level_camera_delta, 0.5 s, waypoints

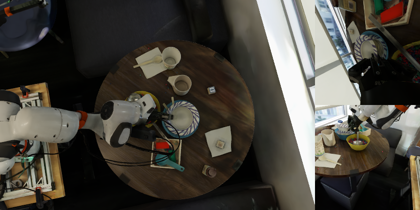R 50 1249 124, 69 72 1, -71 68 18, 14. Camera 1347, 0 99 14, 100 0 0

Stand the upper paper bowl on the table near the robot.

R413455457494518501501
